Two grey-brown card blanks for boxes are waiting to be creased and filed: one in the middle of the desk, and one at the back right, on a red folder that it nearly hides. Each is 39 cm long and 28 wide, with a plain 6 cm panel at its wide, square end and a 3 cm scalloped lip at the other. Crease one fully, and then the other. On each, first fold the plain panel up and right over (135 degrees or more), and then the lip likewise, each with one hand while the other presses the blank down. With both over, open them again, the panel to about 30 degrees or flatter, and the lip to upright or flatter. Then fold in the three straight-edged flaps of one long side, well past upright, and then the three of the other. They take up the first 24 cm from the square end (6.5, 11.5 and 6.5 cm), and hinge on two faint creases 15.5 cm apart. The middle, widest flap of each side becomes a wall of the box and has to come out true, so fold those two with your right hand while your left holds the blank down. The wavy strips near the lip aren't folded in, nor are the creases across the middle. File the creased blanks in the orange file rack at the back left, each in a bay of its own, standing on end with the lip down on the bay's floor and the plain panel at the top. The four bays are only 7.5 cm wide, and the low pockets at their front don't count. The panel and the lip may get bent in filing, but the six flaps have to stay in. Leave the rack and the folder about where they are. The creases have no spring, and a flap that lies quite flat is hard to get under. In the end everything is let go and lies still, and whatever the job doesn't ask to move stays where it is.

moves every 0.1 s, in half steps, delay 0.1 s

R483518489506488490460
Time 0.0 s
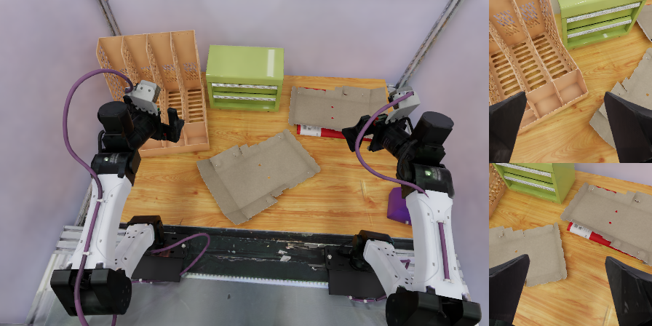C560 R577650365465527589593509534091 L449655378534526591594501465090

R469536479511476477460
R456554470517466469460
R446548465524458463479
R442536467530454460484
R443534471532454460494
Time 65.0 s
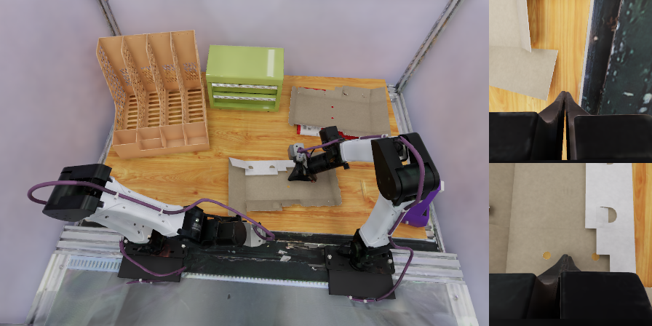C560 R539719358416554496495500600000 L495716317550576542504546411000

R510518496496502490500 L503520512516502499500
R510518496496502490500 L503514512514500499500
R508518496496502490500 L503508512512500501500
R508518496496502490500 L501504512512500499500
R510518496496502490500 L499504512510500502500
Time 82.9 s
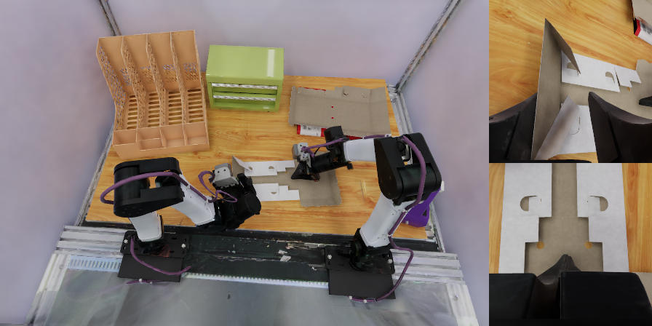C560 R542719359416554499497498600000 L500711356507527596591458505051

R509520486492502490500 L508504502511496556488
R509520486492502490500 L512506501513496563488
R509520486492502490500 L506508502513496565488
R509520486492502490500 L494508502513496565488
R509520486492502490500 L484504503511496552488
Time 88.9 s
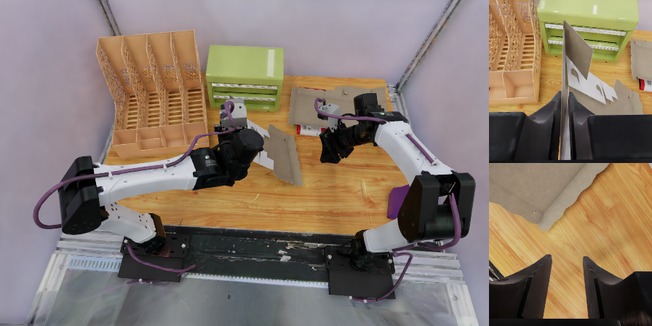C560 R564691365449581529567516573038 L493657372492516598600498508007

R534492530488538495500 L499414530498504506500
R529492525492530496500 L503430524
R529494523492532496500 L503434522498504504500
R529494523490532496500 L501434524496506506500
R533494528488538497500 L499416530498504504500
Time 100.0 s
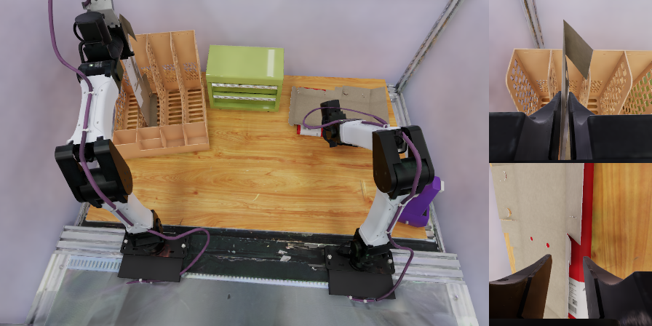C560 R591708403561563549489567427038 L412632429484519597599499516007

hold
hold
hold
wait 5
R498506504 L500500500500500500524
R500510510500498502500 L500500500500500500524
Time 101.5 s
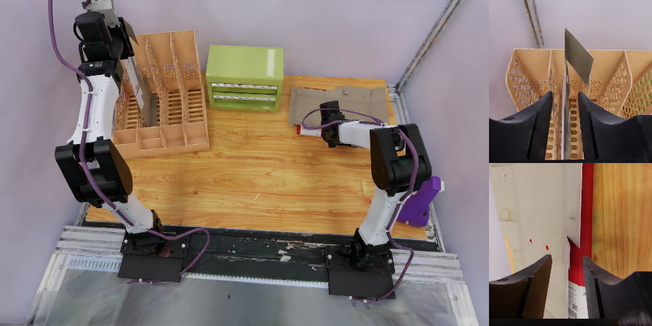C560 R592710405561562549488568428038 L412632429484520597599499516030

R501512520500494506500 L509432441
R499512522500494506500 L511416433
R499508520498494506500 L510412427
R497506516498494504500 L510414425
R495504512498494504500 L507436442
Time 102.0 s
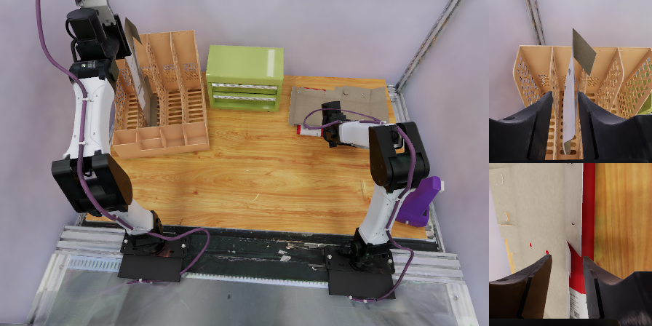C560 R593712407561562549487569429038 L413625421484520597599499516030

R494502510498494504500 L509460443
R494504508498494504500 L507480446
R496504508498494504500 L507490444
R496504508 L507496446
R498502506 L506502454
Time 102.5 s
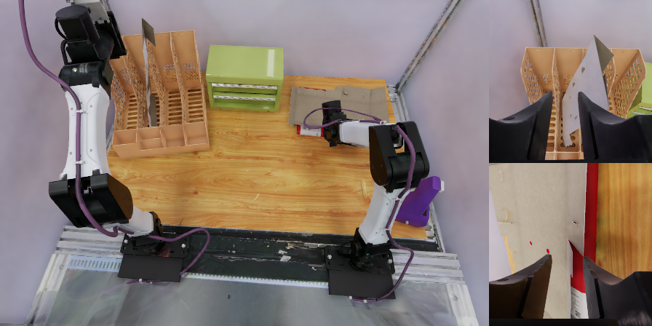C560 R593712407559563550487569428038 L415617412484517597599499516030

R498502504 L504504464
L503508470
L503510470
L502508468
L502504468
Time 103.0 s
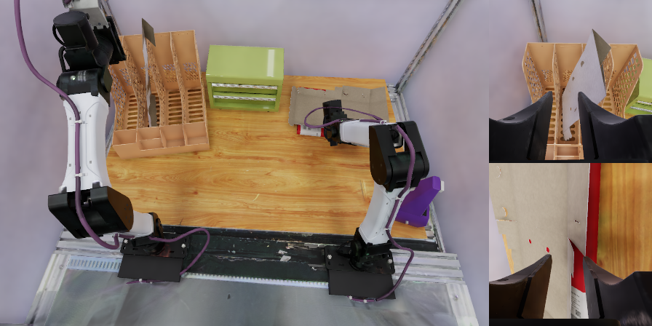C560 R592712408558564551488568428038 L416617407484517597599499516030

R502500498500502498494 L503502474
R502500498500502498494 L501504480
R502500498500502498488 L499508486
R502498500500502500488 L499508488
R502498500500502500488 L499508488
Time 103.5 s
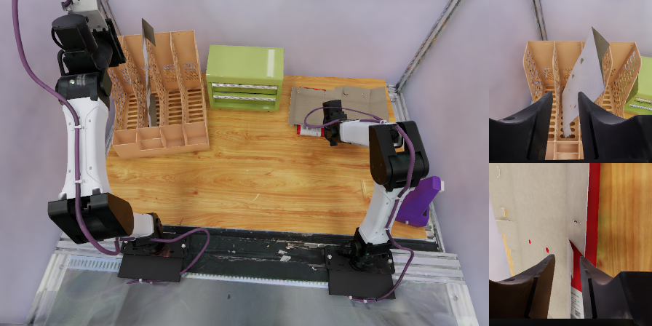C560 R592712408558564551488568428028 L416617405484517597599499516030

R502498498500502498488 L499504488
R502500496500502498489 L500500492
R502502496498502498491 L500500494
R502502496498502498493
R502502496498502498495
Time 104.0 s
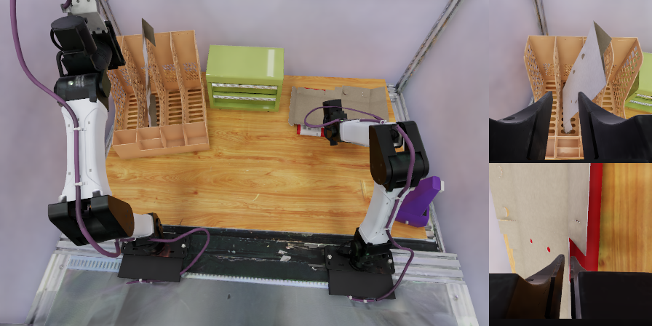C560 R592712408558564551488568428007 L416618403484519597599499516030

hold
hold
hold
hold
hold
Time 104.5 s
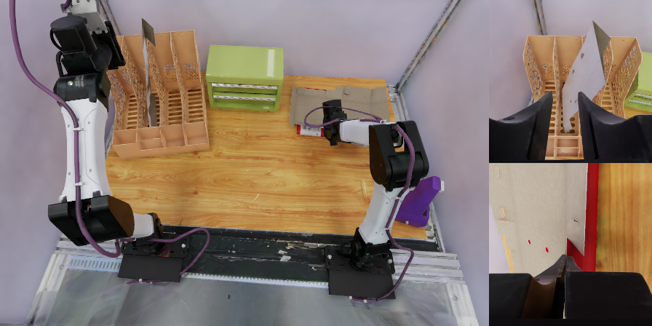C560 R593712408559564550487568428002 L416618403485519597599499516030

hold
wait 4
R500486492502498498500 L517516489498512504494
R499474482502498496500 L535534476494524508494
R502464454488494499500 L548546468492534510488
R502454426476490501500 L554538465493538512488
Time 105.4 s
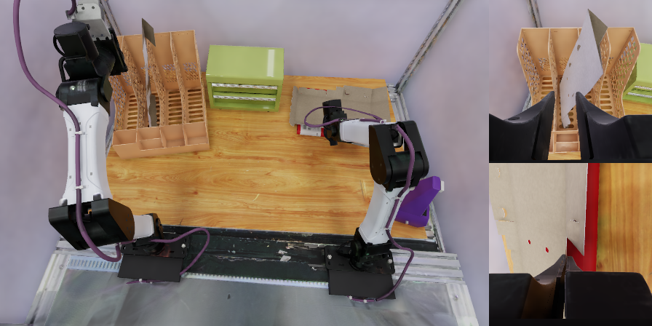C560 R593712408559564549488568427002 L419623401490522597599500511023

R502458424476490501500 L543524476496532510488
R500474410468482504500 L543530478494532510491
R497502396460476504500 L545544476491534512493
R497520400458476506500 L539542480491530510495
R499518396462472506500 L543542474489532511500
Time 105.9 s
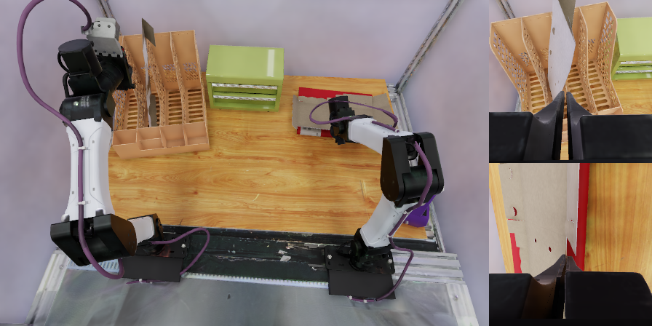C560 R594703397558568545492559420002 L427629396507525597600505492002

R499514396466466506500 L547544472489534511500
R495516406470466505500 L541542474491530510500
R493512404474458503500 L549550470489534511500
R490512408476450503500 L554554467487538511500
R485516403478442503500 L562562461485542513500
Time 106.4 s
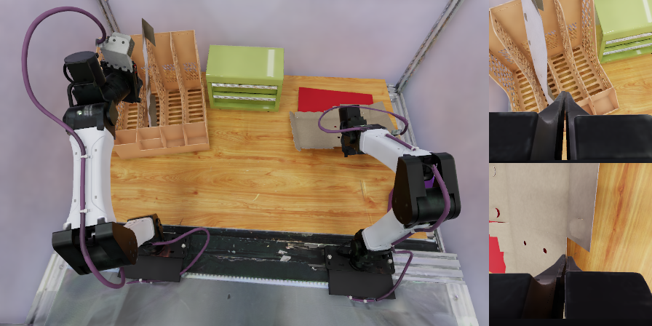C560 R595704381551575542506546411002 L433636391521530593596509475000

R480510413484438505500 L566566459485546513500
R471510431488434505500 L572568454485548513500
R465514444492432504500 L572568454485550513500
R462516458492430504500 L572568452485550513500
R460516466494430504500 L572568452485550513500
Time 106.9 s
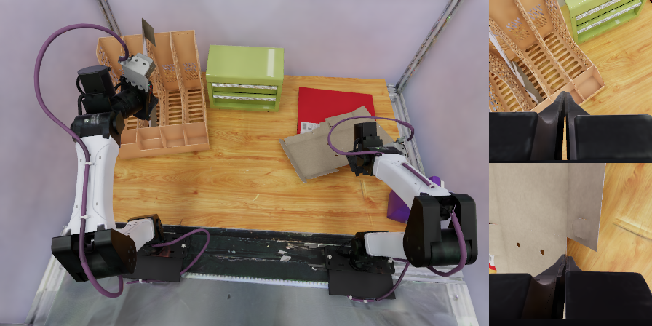C560 R594704366538579549533537413002 L443647384539539583587513453000

R459512480498428506500 L572568450483550513500
R459512488500428506500 L570568451483550513500
R458510498500428506500 L570568449483548511500
R456508504502428506500 L568570449483548511500
R454506510504426508500 L568574449481548511500
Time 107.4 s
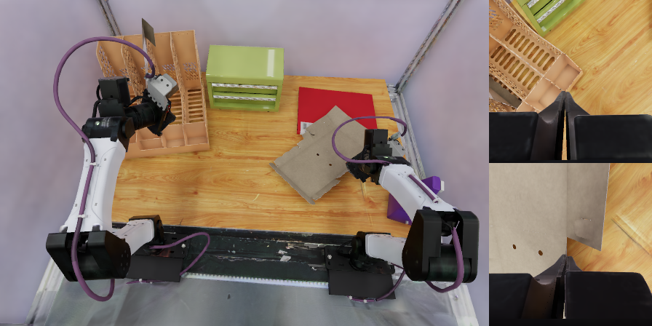C560 R591706363519581555561534428002 L455658376556549567570515430000

R455508514504426508500 L566572449483548511500
R453506520504426508500 L566574449481548511500
R449498529506426508500 L565576447481548511500
R448486541510426509500 L565572447481548511500
R450480548514428509500 L563572445481548511500
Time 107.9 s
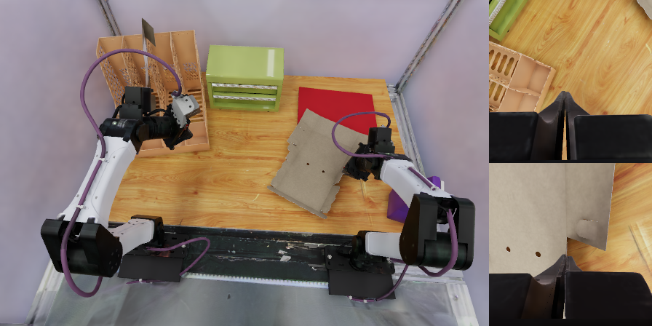C560 R586709364498584554582532452002 L466669368567558546548513413000

R450482550515428511500 L561572445481546511500
R448486549513428511500 L561570443479546511500
R446486549513428511500 L561570443479546511500
R444486545511428511500 L559570443479546511500
R440488539509428512500 L555568443481546511500
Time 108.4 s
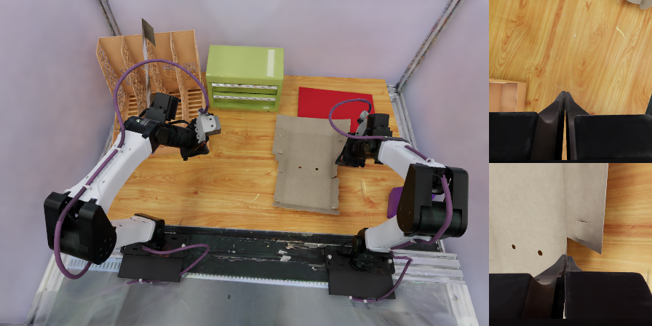C560 R581709373478584550593534484002 L478681361572566522523508403000

R436490533507428512500 L551564443481544511500
R431492527507428514500 L536544456484534507500
R425494522505426514500 L520528467486522505500
R425492518505428514500 L507514476490512502500
R425492516503428516500 L505506478490508500500
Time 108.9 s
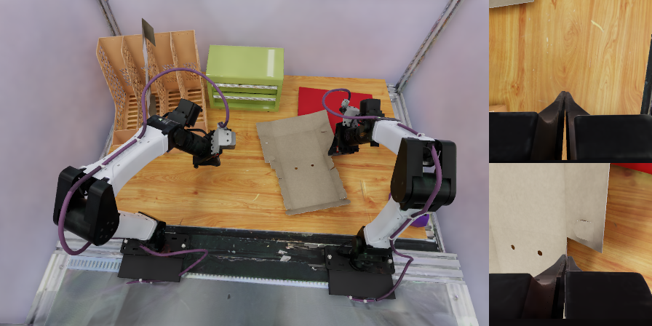C560 R575710382462584540593534517002 L485689356570571505504503400000

R422492510503428516500 L507506478490508500500
R422492504501428516500 L507506478490508500500
R420492496499428516500 L505506480490506500500
R418492492497430518500 L505502486492504498500
R419492486497430518500 L504498494
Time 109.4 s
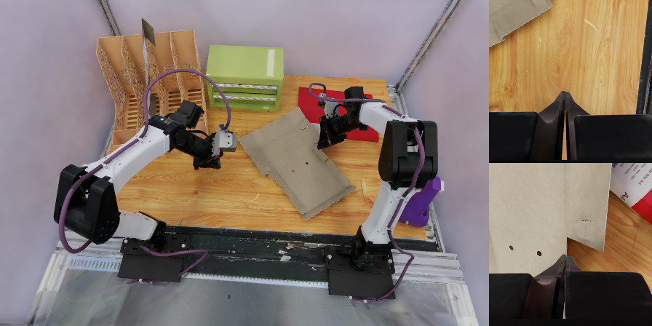C560 R566711388451584523580533550002 L485691353570572501501500400000

R419492482495432518500 L502496498
R421492474495432518500 L502496502
R419492472495434518500 L502496504
R420494466493434518500 L500496504
R420494462491434518500 L500496506
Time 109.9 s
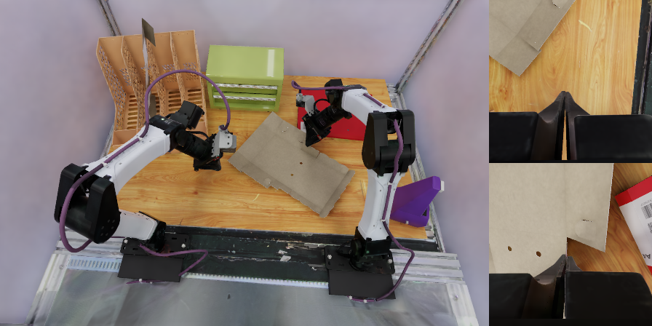C560 R555712391446584504557533576002 L485691352570571499501498400000

R422496458489436519500 L500498506
R426496454489440519500 L500498504
R440492453489454519500 L500498504
R448492453487460519500 L500496504
R454494454487466519500 L500498504
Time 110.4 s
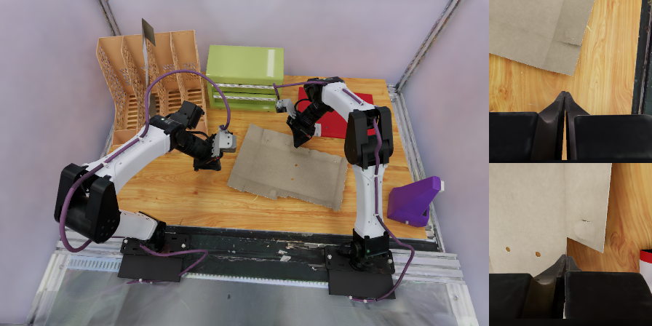C560 R546714389449585485529533590002 L485691352570571499501498400000

R454496458487470519500 L500498504
R454496458487472517500 L500498504
R456496458487476517500 L500498504
R458498460487478517500 L500498504
R460498460487478515500 L500498504
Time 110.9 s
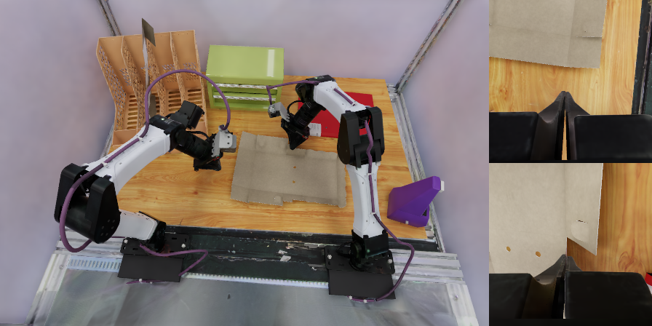C560 R542714387451584476514535593002 L485691352570571499501498400000

R460500462487480515500
R464498466487484515500
R470498467487490515500
R474498469487494513500
R477498471487496513500
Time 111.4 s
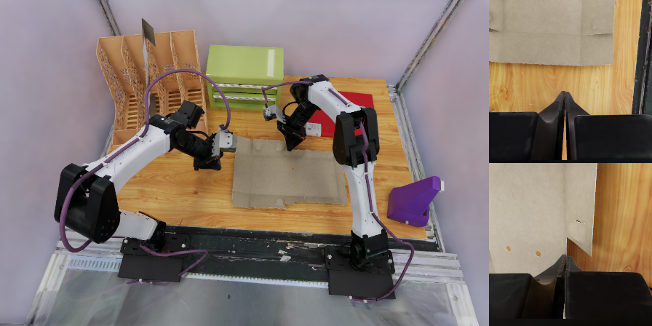C560 R539714385453583472506535593002 L485690352570571499501498400000

R479498471487496513500
R477498471487496513500
R479498473489498513500
R479498479491500512500
R483498485492500510500
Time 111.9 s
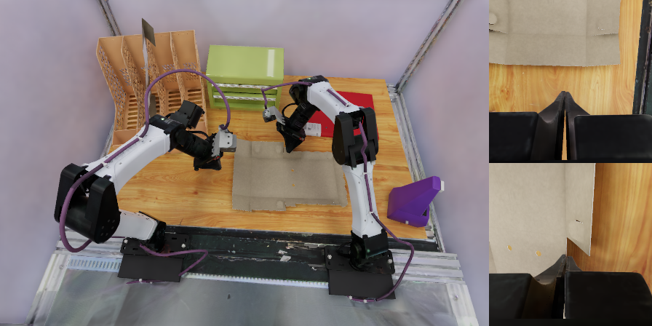C560 R538714383452582468503538593002 L485690352571571499501498400000

R492498490494502508500
R496498494
hold
hold
R504500504
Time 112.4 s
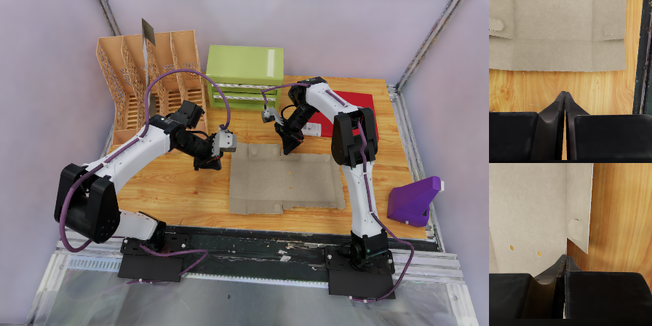C560 R536714381448578466501541591002 L485690352571571499501498400000

R504498504
R506498506
R504500504
R504498504
hold
R502500504
hold
R502498504502500498526 L500526500
R502498504502500498526 L500554500
R502498504502500498520 L500580498
R502498504 L498602490
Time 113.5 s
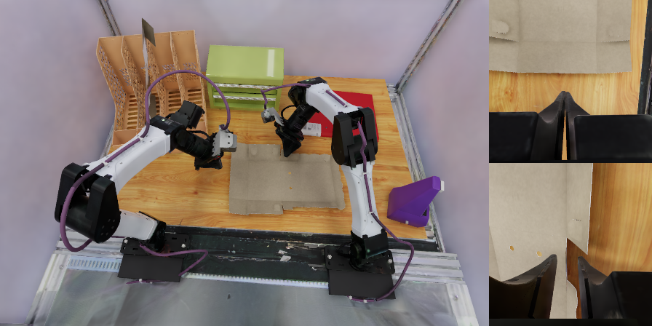C560 R536714381448578465501541591027 L486692354571570500500500400000

R506478510514500501500 L498598492
R511456517524502503500 L500590498
R513434523534502506500 L500562502
R514408535545504510500 L500538500
R527418513543504512500 L500518498
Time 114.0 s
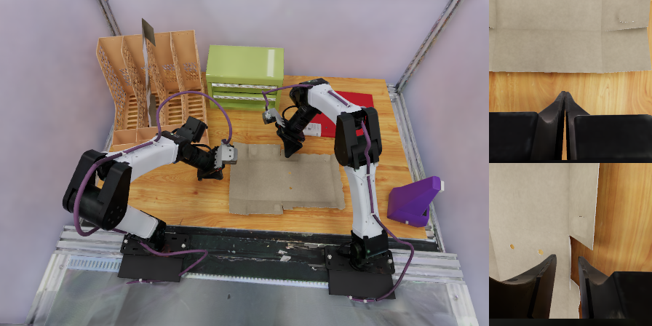C560 R537712381447580470501536593027 L486708353570571499501498400000

R541442480537504510500 L498514492
R546468458526502507500 L493516486
R546480456526500509494 L493516484
R542482460529500511494 L493514484
R542486458529498511488 L496510490
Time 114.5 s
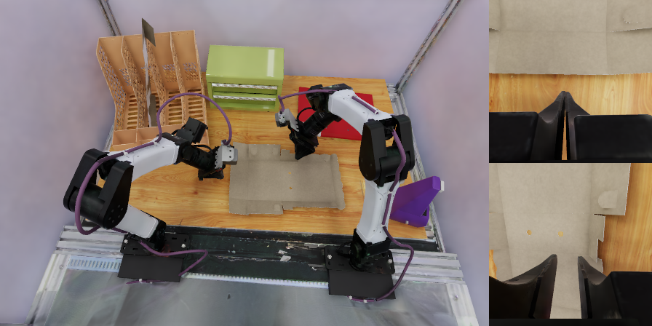C560 R545704371444581482503523597024 L486709354571570500500500400000

R540488460529498511488 L498504494
R530490468529498511489
R525496473525498511493
R519498481521498511495
R514496491519496511495
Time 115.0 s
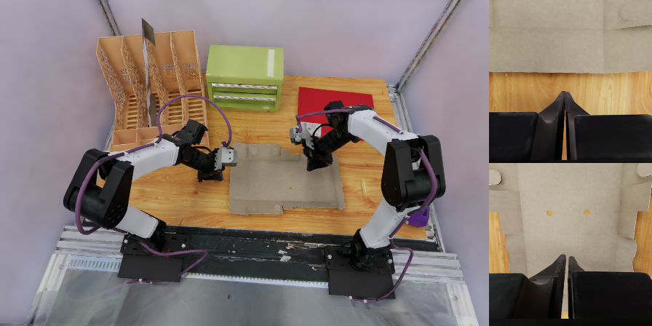C560 R553704359442581491503514599004 L486710353571571499501499400000

R506500500517496511500
R500504504517496511500
R496506506515498511500
R494506506515498511504
R494504510515498511500
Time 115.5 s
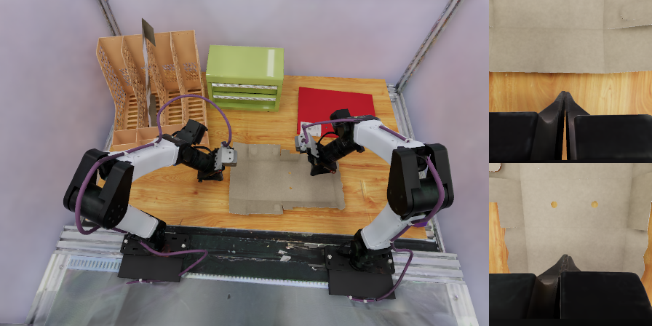C560 R556707356441580494503509600000 L486710353571571499501499400000

R494502510515498511500
R494502510515498511500
R494498510513498511500
R493492512512498509500
R493486514510498509500
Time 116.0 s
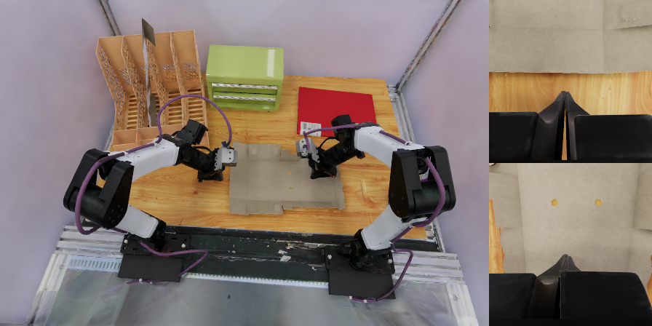C560 R556711355440580496502506600000 L486710353571571499500499400000

R491486512508500510500
R492486508506500510500
R492486508506500510500
R494488506506500508500
R494492504504498504500
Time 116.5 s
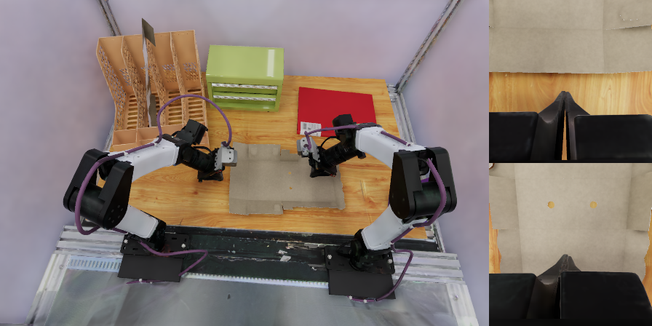C560 R556709357437578499503503600000 L486710353571571499501499400000

R496498500
hold
hold
hold
R500514500 L504522500
R500526502 L508542500
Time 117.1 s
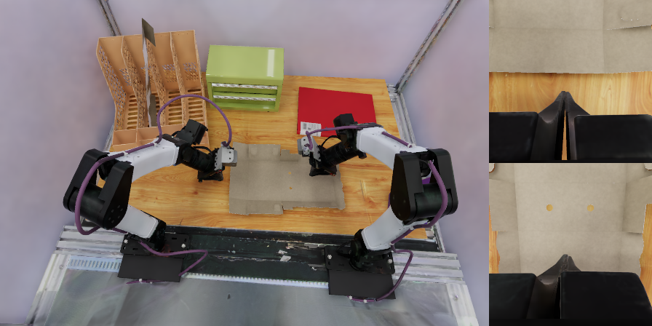C560 R555709357436577500502502600000 L486710353571571499501499400000

R500538502 L512560499
R500548500 L514572503
R500550500 L512550509
R500548502 L509528516506498500500
R500550504 L507508520508498500500
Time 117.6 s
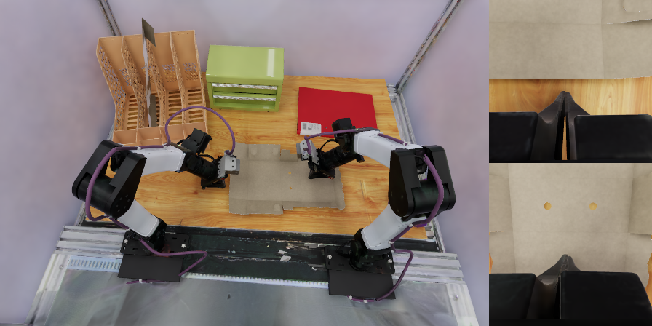C560 R555714357436577500502502600000 L487719350570571497500496400000

R500556504 L505504514506498500500
R500546502 L502506508
R500530502 L500508506
R500516504 L512502503
R502516500 L526496501
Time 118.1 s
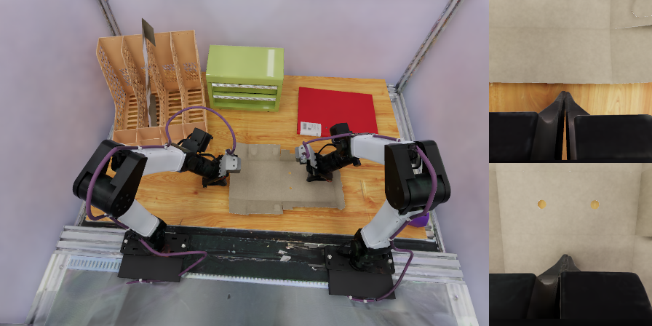C560 R555720358436577501502501600000 L488719352571571500500499400000

R502518496 L540480498
R502518494 L548462504
R502516494 L561442515
R504516494 L577422518504500494500
R504516492494502496500 L573426518506502490500
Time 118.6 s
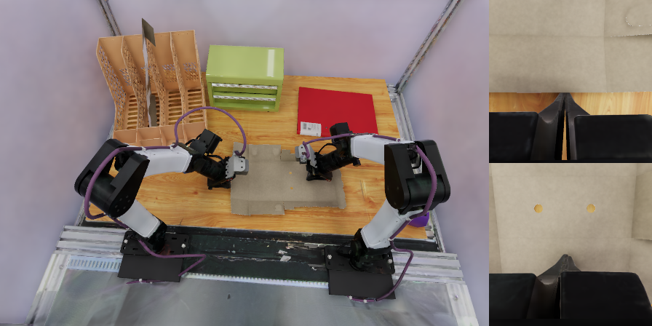C560 R555720358435576502502499600000 L493717350567574498501497400000

R506516492494502496500 L573442514504500492500
R504516492494500496500 L566466507
R506516492494502496500 L578488504
R504516492494500496500 L587506510
R506516492494502496500 L569522517502494498500
